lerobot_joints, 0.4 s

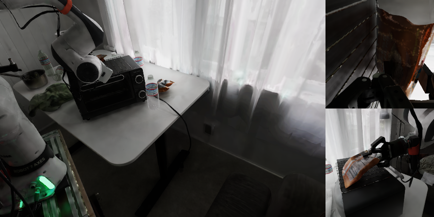R joints 4 -14 23 -162 124 121 -61, 357 343 268, 29 92 -26, 8 25 96, 37. Camera 149 -575 627, 42 66 -62, 81 -58 -7
{"j1.pos": 3.8, "j2.pos": -14.1, "j3.pos": 23.4, "j4.pos": -162.2, "j5.pos": 123.8, "j6.pos": 120.7, "j7.pos": -60.6, "grip.pos": 43}

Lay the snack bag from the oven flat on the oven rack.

{"j1.pos": 3.7, "j2.pos": -14.3, "j3.pos": 23.1, "j4.pos": -162.6, "j5.pos": 123.7, "j6.pos": 120.4, "j7.pos": -60.7, "grip.pos": 44}
